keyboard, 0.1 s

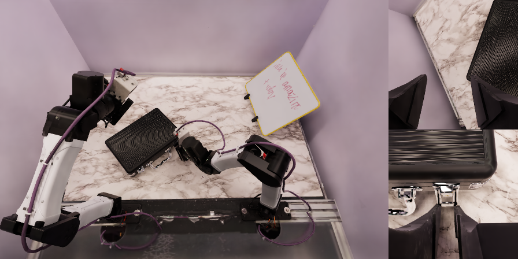R -49 870 412, -57 51 65, 75 -1 66, 17. L -271 556 426, 3 60 80, 75 52 -41, 60. Camera 889, 2 86 51, 100 -2 0

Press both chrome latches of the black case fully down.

R> a2 w1 x1 L> x1
